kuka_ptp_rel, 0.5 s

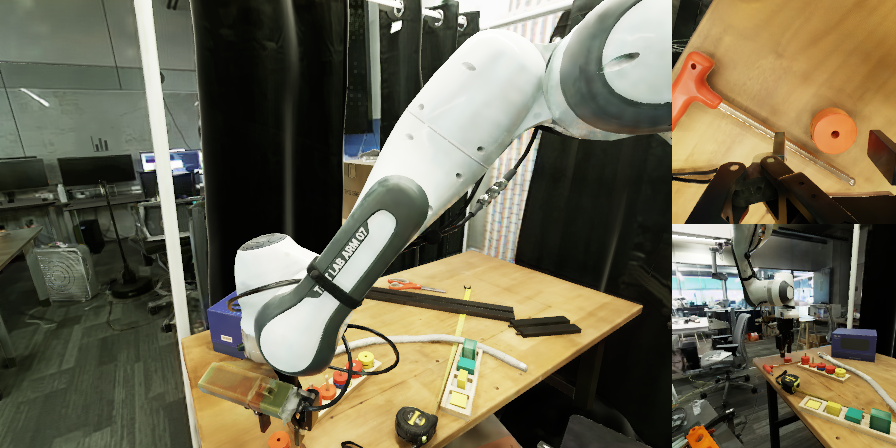R joints 15 23 9 -120 -6 143 95, 534 243 43, 0 1 -100, 92 39 1, 60. Camera 137 472 527, 70 -66 -27, -70 -72 -5

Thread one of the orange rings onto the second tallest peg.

PTP_REL {A1 -0.08, A2 1.58, A3 0.03, A4 0.27, A5 -0.64, A6 1.28, A7 0.47}
GRIP(60.8)
